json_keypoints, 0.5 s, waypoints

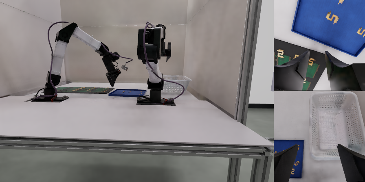R 233 -332 236, 90 -7 -43, -8 -100 0, 94. L 246 -10 59, 14 -38 -92, -94 -33 -1, 39. Camera -890 -273 226, 98 8 -18, 8 -100 0
{"right": {"points": [124.9, -323.6, 288.1, 237.2, -274.7, 236.5, 228.6, -388.6, 236.3]}, "left": {"points": [228.6, 35.5, 168.7, 217.9, -19.3, 58.4, 274.0, 0.2, 59.2]}}

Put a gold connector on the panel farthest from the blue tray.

{"right": {"points": [124.9, -324.3, 288.3, 236.9, -275.0, 236.7, 228.7, -388.7, 236.3]}, "left": {"points": [232.4, -18.2, 162.6, 205.2, -68.1, 52.9, 263.7, -65.1, 52.7]}}
